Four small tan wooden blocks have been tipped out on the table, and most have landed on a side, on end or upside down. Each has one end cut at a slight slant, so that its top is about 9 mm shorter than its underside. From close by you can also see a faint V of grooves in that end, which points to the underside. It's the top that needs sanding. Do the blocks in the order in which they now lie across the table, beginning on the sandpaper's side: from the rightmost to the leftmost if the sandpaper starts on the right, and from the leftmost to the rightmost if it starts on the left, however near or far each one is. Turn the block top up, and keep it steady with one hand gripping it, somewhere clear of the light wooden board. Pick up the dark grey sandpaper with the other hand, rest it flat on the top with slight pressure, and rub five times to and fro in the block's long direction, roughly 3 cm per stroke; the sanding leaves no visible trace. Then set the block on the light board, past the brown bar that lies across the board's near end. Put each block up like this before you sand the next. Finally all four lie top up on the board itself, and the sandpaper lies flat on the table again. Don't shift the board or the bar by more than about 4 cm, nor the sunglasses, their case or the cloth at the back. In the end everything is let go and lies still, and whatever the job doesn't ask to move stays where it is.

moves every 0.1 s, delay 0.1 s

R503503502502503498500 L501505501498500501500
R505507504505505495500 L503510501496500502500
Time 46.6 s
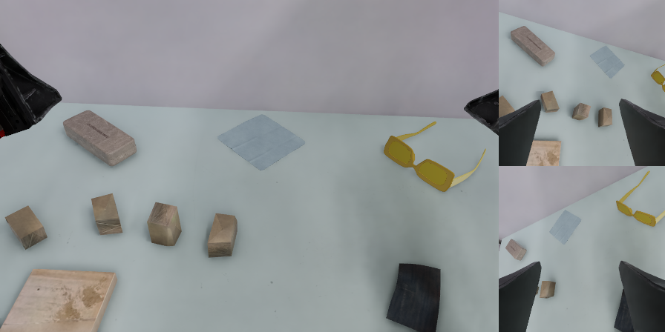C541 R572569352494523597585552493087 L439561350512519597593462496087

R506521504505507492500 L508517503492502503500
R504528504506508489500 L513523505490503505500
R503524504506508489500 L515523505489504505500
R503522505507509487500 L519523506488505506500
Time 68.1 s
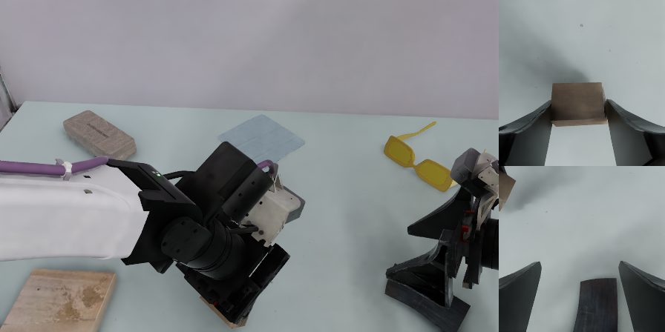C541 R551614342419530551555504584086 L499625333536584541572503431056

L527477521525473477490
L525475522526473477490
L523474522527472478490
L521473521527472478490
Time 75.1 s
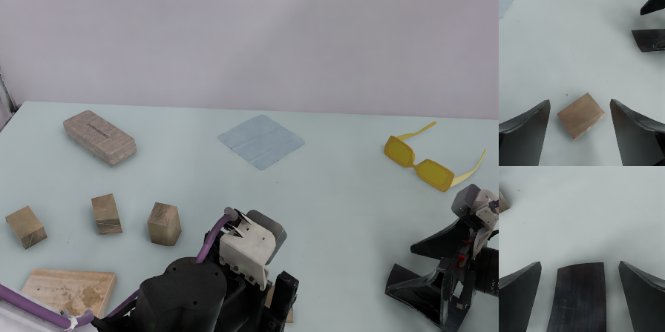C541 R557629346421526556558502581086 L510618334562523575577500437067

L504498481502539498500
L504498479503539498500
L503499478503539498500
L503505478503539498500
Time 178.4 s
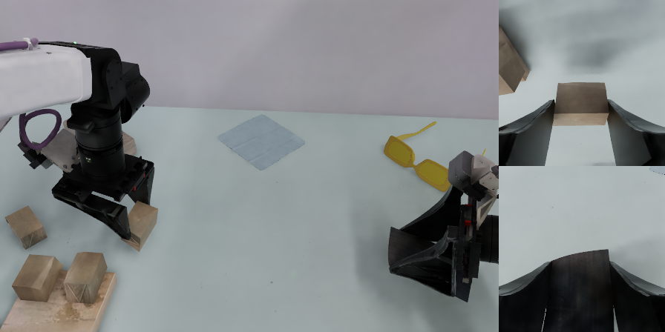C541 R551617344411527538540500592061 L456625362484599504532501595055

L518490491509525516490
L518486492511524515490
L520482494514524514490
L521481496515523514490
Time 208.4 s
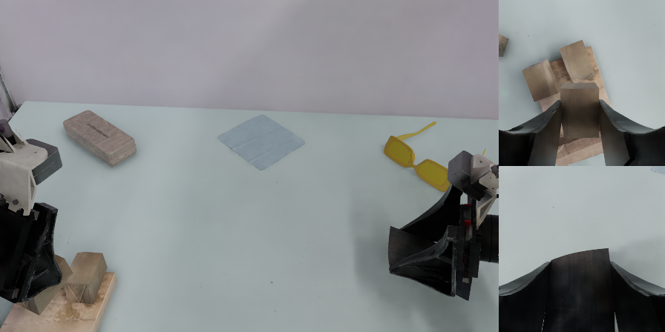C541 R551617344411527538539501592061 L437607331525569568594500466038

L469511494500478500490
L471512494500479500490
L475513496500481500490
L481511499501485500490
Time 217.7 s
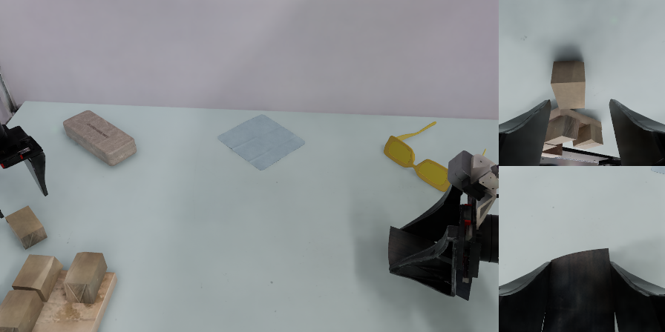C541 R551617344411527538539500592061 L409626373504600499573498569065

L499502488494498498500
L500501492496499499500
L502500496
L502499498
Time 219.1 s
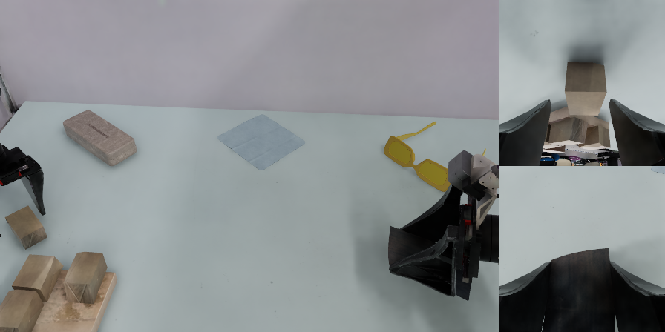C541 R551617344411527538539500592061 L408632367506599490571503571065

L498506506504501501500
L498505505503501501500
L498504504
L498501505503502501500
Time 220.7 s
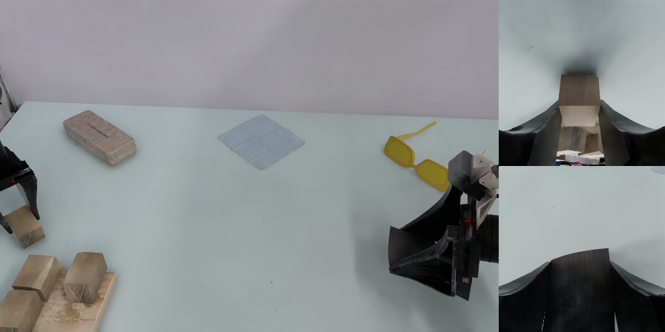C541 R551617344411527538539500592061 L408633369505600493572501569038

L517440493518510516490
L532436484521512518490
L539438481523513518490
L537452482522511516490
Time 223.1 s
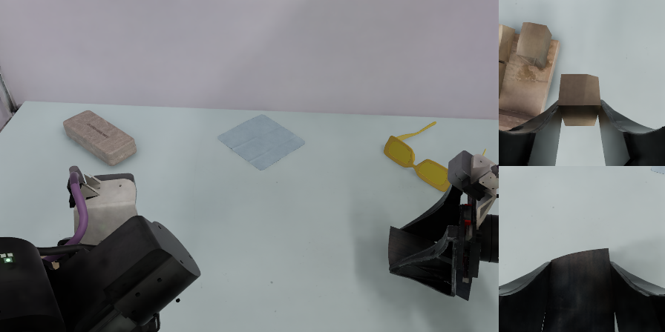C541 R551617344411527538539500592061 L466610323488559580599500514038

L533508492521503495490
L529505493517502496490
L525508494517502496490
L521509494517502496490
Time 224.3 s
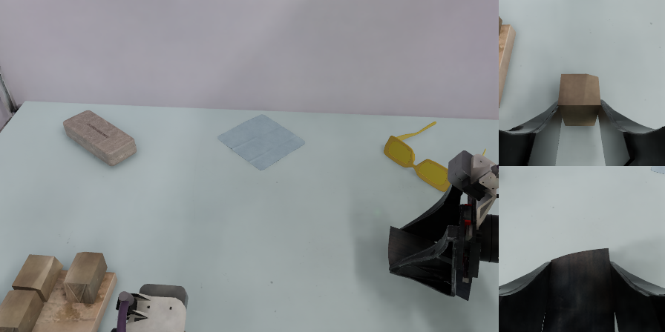C541 R551617344411527538539500592061 L478625312504538593600502495038

L501500503506498498490
L501501503506498498490
L501502503506498498490
L501502503505498499490
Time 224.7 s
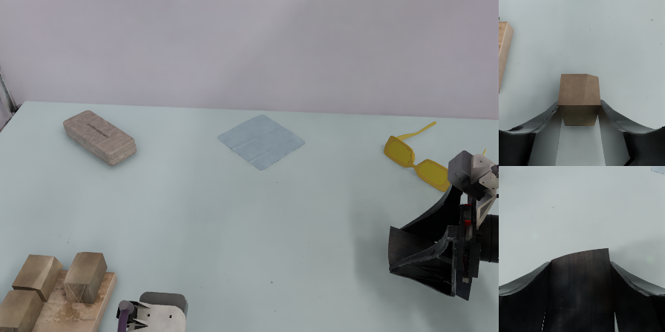C541 R551617344411527538539500592061 L478627312505537593600502494038

L502500503505498498490
L502498503505498498490
L501498503505498499490
L500497502505498500490
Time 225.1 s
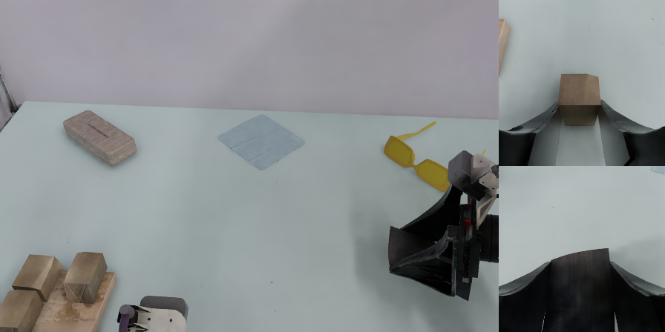C541 R551617344411527538539500592061 L479628312505536593600501495038

L500497502504498500490
L500497502504498500490
L499497502504498500490
L500497502504498500490
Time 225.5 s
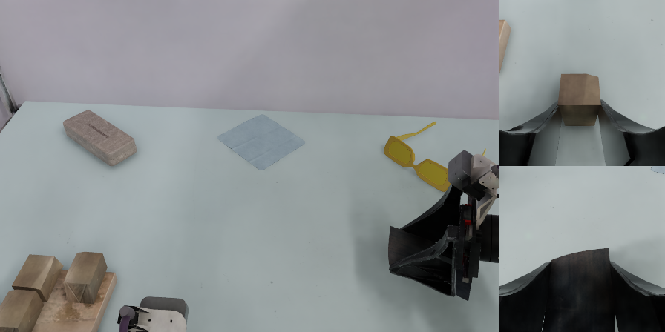C541 R551617344411527538539500592061 L479628312504535594600501495038

L500497501503499499490
L501497501
L501498501
L501498501
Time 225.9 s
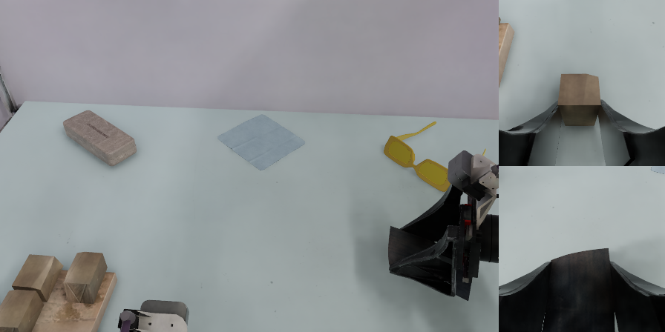C541 R551617344411527538539500592061 L478627312503532595600502496038

hold
hold
hold
hold
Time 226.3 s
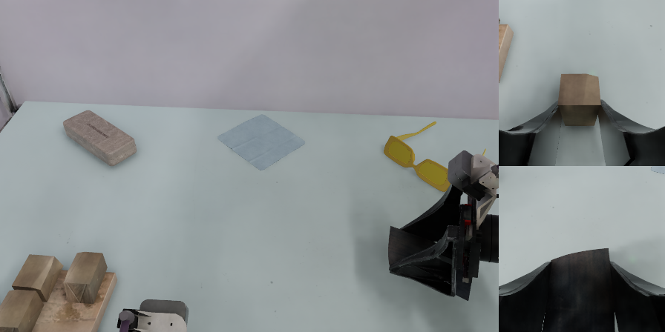C541 R551617344411527538539500592061 L479627312504532595600501496038

L499499500499500500540
L500498500500500500540
L500498500500500500540
L500498500500500500514
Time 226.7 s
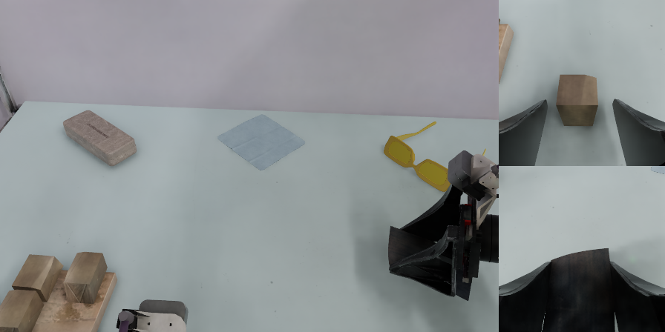C541 R551617344411527538539500592061 L479627312504532595600501496077

L496503492492501503509
L492508485485502507506
L495508482477503506500
L501507481471503504500
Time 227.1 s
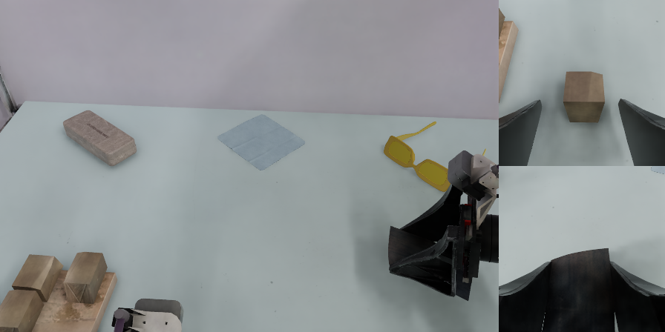C541 R551617344411527538539500592061 L477627311503538592600504495086

L503506483468503502500
L502506484466502502500
L500507484465502503500
L501506484465504503500
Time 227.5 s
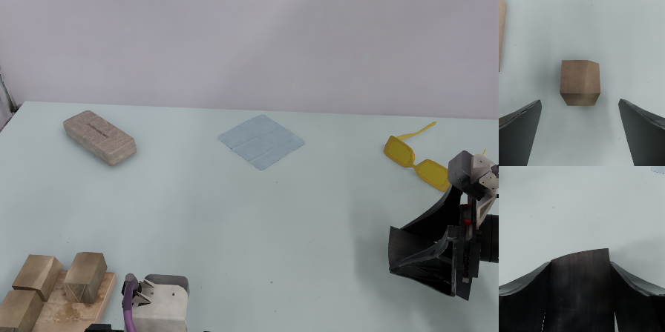C541 R551617344411527538539500592061 L478627309503557582600502495086

L501504484465505503500
L501503485465506502500
L502501486465506502500
L502502486464506501500
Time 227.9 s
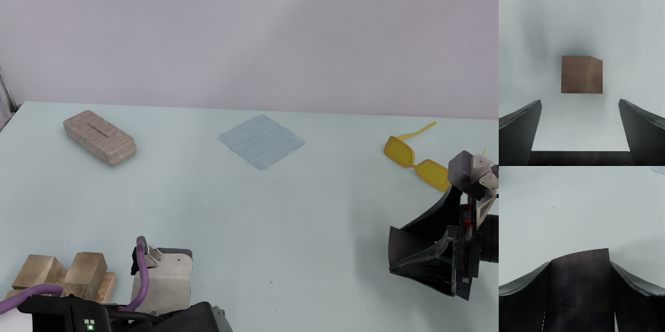C541 R551617344411527538539500592061 L477627308501580560600501497086

L501503486464506502500
L500502485464506502500
L501500486464506501500
L502498487464506500500
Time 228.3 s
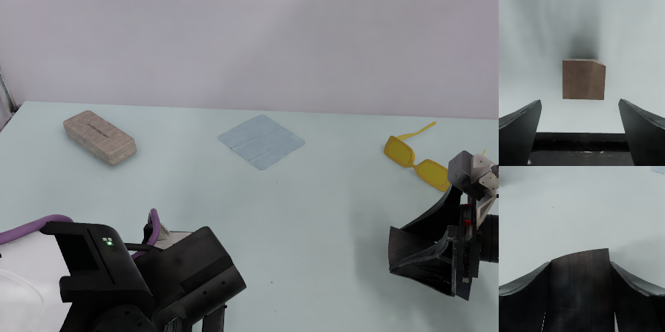C541 R551617344411527538539500592061 L477627309499593536600503497086

L501497487464506499500
L501496487463505499500
L501495487463505499500
L501493487463504498500
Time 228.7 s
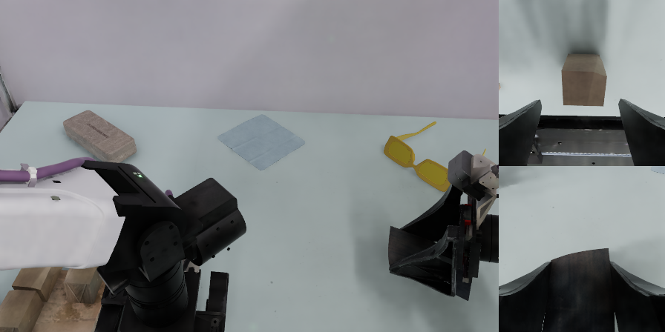C541 R551617344411527538539500592061 L477627310497599512600504497086

L500492487463504498500
L500490488463503498500
L502492491467502497480
L503493494471502497480
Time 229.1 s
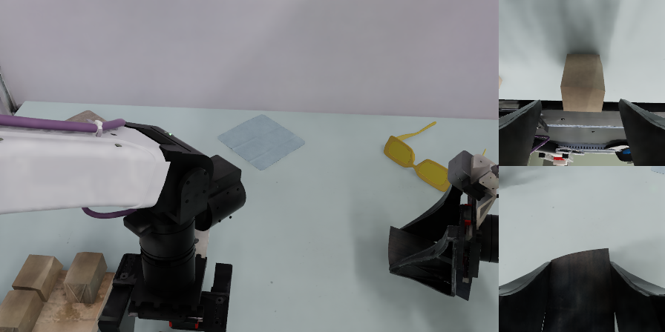C541 R551617344411527538539500592061 L477628312495599485600505495084

L502494494476501497485
L503492494480501496500
L503493494484500496500
L503494495486499497500
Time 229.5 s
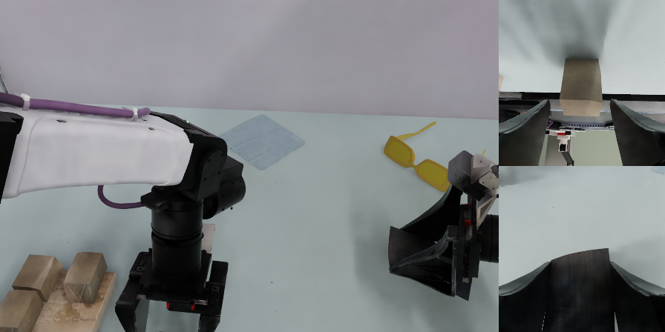C541 R551617344411527538539500592061 L478629314494595469600505493067

L504496497487499497500
L504498499488498497500
L504498497489498497500
L503496495490498497500
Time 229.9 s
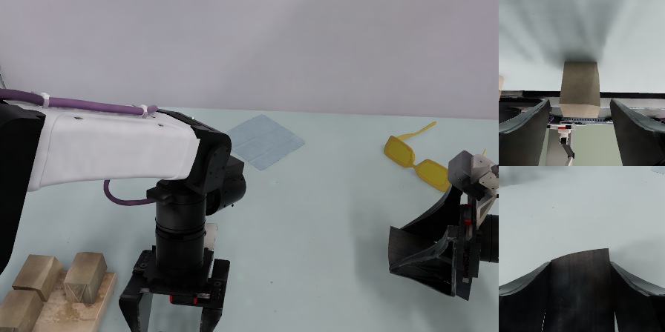C541 R551617344411527538539500592061 L478630315493594466600505493067

L503494493491499496500
L504494493491499496500
L504494493491499496500
L503494493491499497500
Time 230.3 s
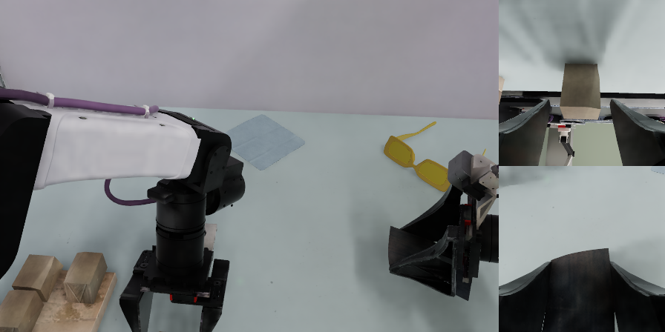C541 R551617344411527538539500592061 L478630315494593464600504493067

L503495493492499497500
L502496494494499498500
L501497496497499499500
L501498498
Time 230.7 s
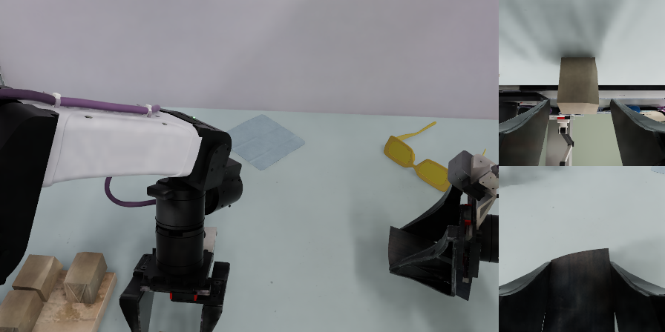C541 R551617344411527538539500592061 L479629314496591458600502494067

hold
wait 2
L499497501
L498494502500501500500
L498486504
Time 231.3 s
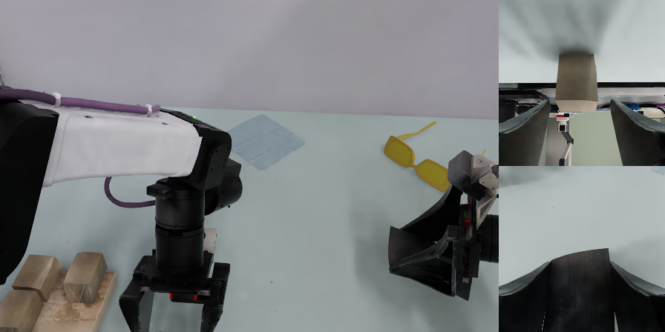C541 R551617344411527538539500592061 L479628313496590457600502494067

L497478506501502500500
L496479505
L495482501500503501500
L494488499
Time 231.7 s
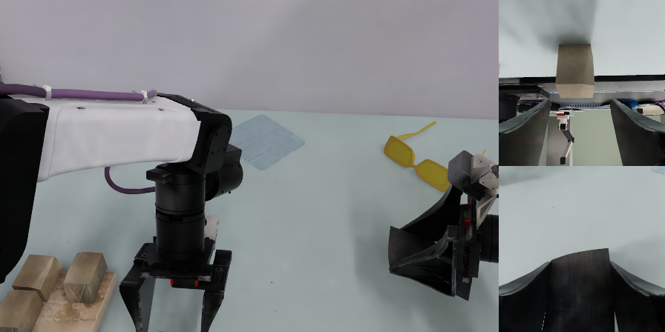C541 R551617344411527538539500592061 L479624315497590457600500494067

L495492499
L496495500
L496496501
L497496502
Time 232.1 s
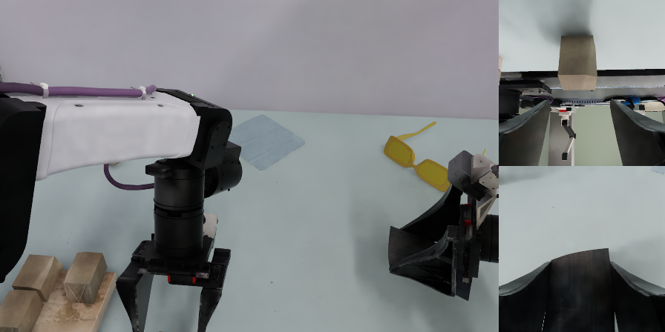C541 R551617344411527538539500592061 L479622315496590456600501493067

L497497502
L498497502
L499498501
L499498501
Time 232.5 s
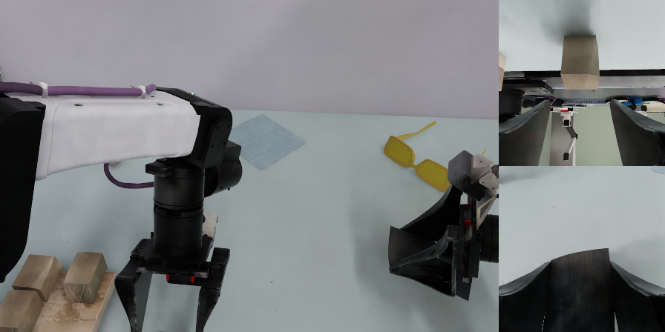C541 R551617344411527538539500592061 L478622315495590456600502492067

L500498501
L500497500
L501498500
L501498500
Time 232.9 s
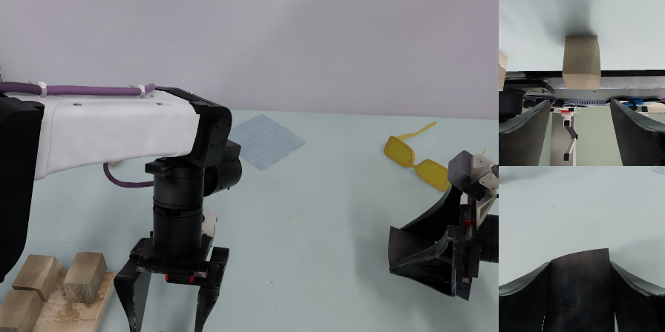C541 R551617344411527538539500592061 L478621315494590457600502491067

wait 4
L501508501
L501515502500498500500
L501522503
L501529503
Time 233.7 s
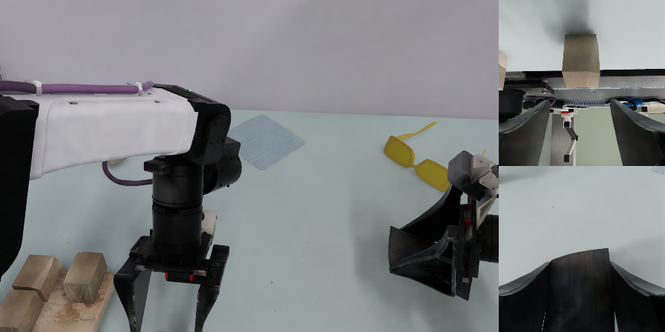C541 R551617344411527538539500592061 L478622316495591458600501492067

L500530501
L500529500
L500525500
L500521499497499501500
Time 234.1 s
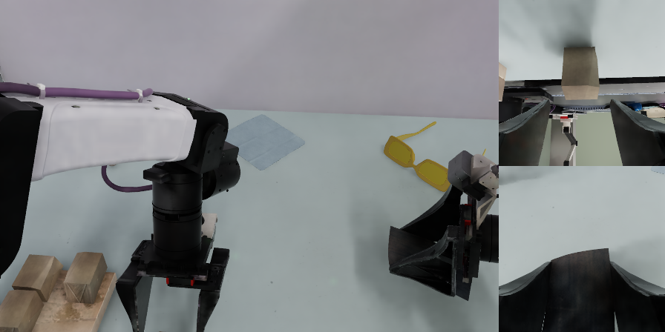C541 R551617344411527538539500592061 L478625316497592460600500492067

L500519498497499502500
L499518497496499502500
L499517497496498502500
L499517497496499502500
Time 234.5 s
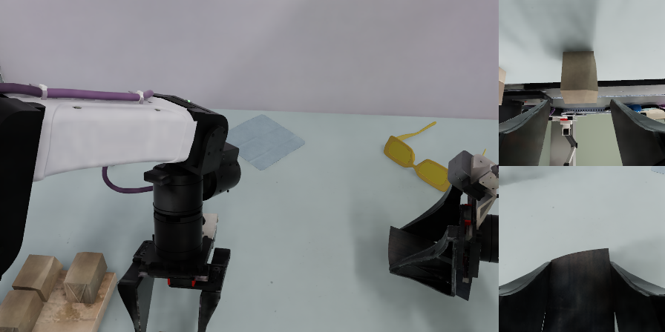C541 R551617344411527538539500592061 L478626317497592460600500492067

L499515497496499502460
L500509498498499501460
L501503499500499500460
L501500500501499500463
